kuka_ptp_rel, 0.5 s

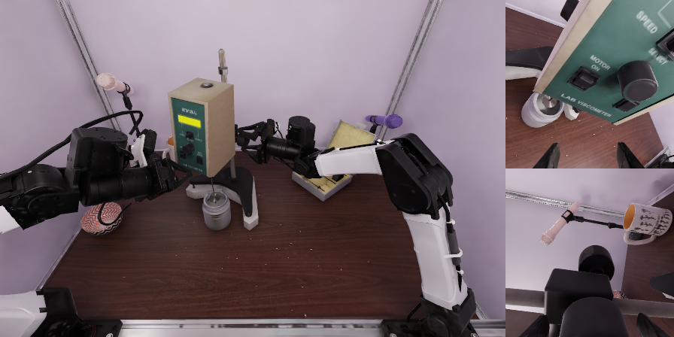R joints 35 124 88 36 -30 78, 458 25 246, 42 91 -3, 18 -11 -98, 72. L joints -48 57 54 -24 -8 -46, 239 162 285, 68 -57 -46, -25 -77 59, 47. Camera -166 -3 641, 77 0 -63, 0 -100 0

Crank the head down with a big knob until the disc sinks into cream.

R: PTP_REL {A1 -0.12, A2 0.01, A3 0.29, A4 -0.53, A5 -0.47, A6 23.76}
R: GRIP(66.8)
L: GRIP(45.8)
